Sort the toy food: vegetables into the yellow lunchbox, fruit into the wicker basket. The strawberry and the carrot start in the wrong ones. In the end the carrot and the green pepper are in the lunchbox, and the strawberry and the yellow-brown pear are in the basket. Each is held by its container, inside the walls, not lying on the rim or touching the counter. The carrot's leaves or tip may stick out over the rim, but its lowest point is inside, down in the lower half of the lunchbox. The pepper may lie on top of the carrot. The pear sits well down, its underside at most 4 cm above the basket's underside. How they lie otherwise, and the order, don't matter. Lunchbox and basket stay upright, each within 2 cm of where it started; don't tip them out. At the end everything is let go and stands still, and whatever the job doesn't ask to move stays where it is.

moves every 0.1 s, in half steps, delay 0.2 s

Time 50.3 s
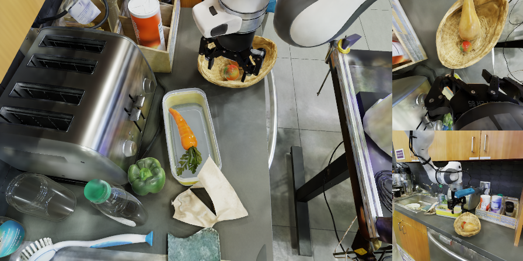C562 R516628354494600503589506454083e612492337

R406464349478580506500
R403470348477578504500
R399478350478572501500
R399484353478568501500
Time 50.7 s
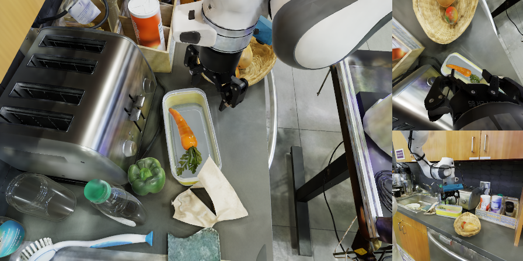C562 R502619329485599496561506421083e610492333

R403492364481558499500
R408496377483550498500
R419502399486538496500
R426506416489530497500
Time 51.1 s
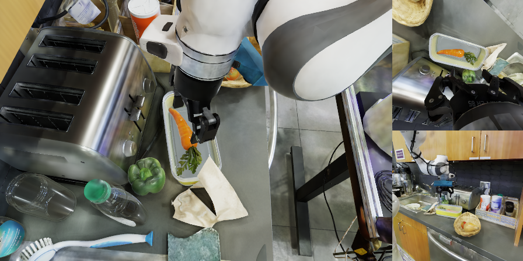C562 R491614309481598491536498407083e605493331

R442516439493522495500
R456522456495516496500
R468524472499510494500
R478522483500506496500
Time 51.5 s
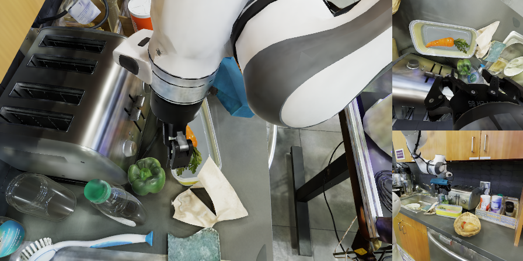C562 R483612299479597488525494403083e600495330

R483520487500504496500
R487518489500504496500
R487516489500504496500
R487516489500504496500
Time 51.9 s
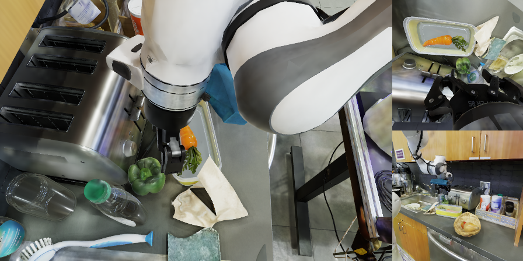C562 R482613299479597488524493403083e597496329

R490516490
R492514493
R496508498
R498502504
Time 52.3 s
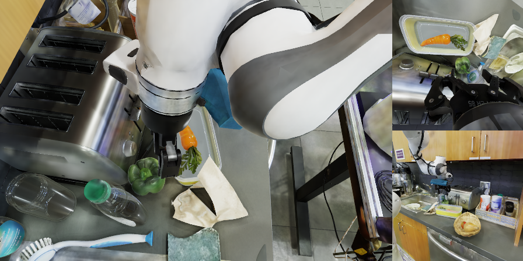C562 R481615297480597487523492403083e595497329

R501496506
R504494507
R505496504
R506496503
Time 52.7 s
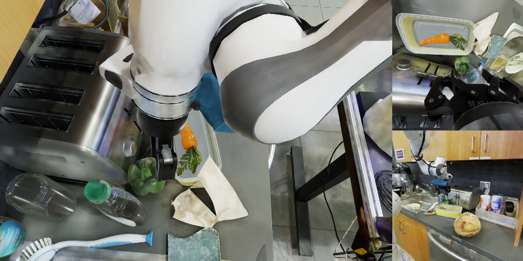C562 R480616297481597487522492403083e594498329

R505496501
R505496501
R505496501
R505496501
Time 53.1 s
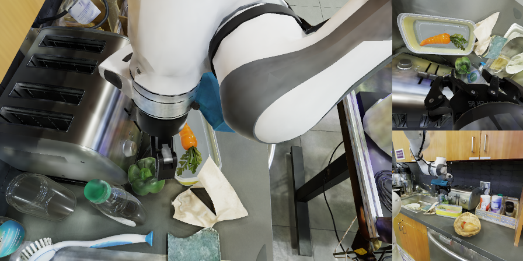C562 R480616297481597488523492403083e594498329

R505496501
R505498501
R505500501
R505502501
R503502501
hold
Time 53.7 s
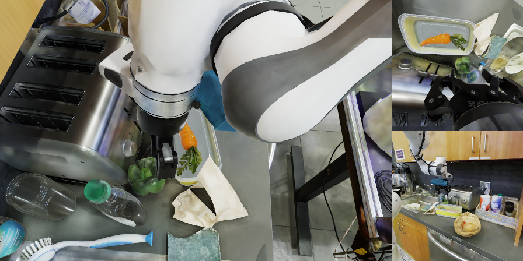C562 R480615297481597488523492403083e594497329

hold
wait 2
R495510499501502502500
R490520499
R478548494
